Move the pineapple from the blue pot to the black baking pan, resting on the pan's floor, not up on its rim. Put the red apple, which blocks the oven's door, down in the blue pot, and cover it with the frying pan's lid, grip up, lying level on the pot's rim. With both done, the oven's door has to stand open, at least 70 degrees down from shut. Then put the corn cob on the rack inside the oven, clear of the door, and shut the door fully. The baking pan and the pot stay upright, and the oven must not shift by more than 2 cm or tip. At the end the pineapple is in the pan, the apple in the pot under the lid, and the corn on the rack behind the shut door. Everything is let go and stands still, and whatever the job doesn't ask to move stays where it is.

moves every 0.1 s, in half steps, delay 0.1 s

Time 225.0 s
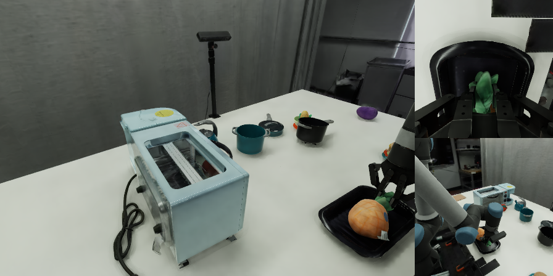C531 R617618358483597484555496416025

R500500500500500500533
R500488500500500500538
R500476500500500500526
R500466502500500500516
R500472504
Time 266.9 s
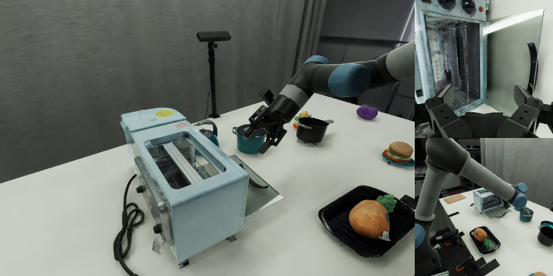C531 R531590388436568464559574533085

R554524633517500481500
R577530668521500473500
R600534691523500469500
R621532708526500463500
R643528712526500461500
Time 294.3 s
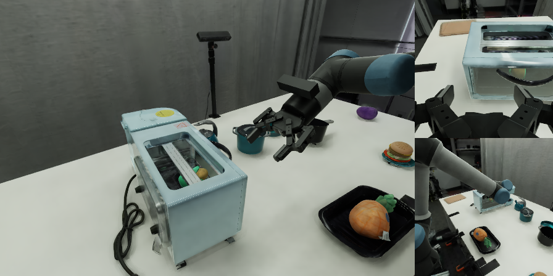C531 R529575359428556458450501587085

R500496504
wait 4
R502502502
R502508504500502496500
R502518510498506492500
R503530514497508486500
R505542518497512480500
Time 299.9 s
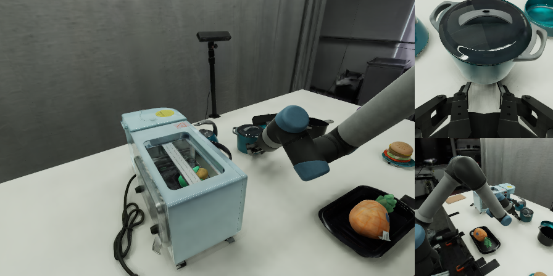C531 R544621428486577563598500521035

R499498518
R497500518
R499500512
R500500508
R504492494
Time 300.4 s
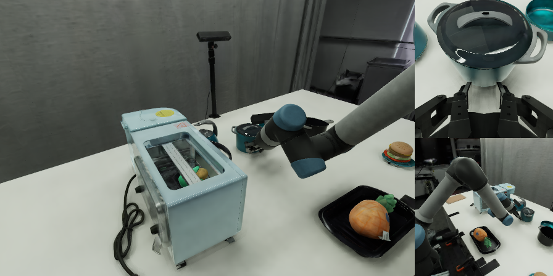C531 R544621430486577563598500521035

R507486484
R507480476
R505474478502500500517
R503468480502500500517
R505466482502500500515
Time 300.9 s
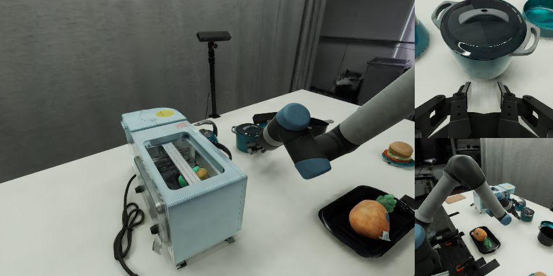C531 R545619426487577562598500521043

R503474488
R502474490500500500517
R500470490500500500518
R503462486500500500516
R500472490
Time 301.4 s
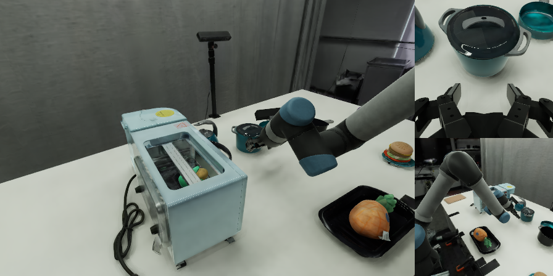C531 R546614423487577562598500521068

R502472490500500500516
R501470488502500500516
R503466486502500500514
R500476492
R500486498
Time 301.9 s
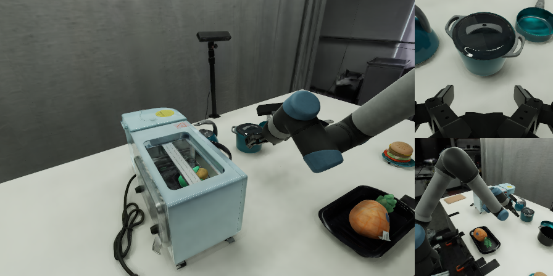C531 R546609421487577563598500521085

R500492500
R500492500
R500492500
R500494500
hold
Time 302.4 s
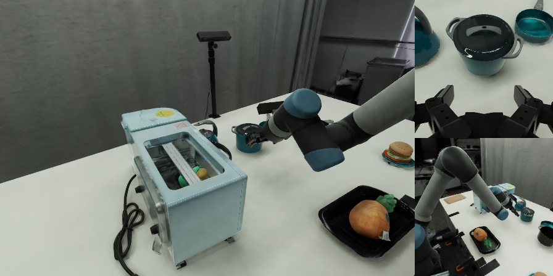C531 R546608421487577563598500521085

hold
hold
hold
hold
hold
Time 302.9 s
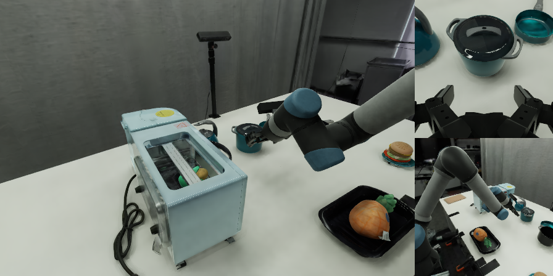C531 R546607421487577563598500521085

hold
hold
hold
hold
hold
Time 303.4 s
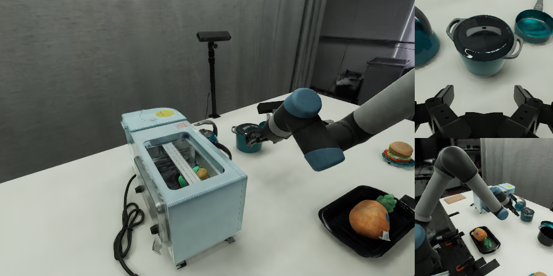C531 R546607421487577563598500521085

hold
hold
hold
hold
hold
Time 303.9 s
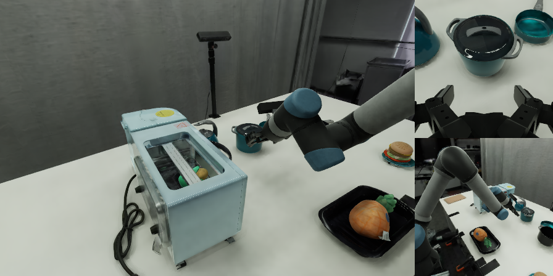C531 R546607421487577563598500521085

done
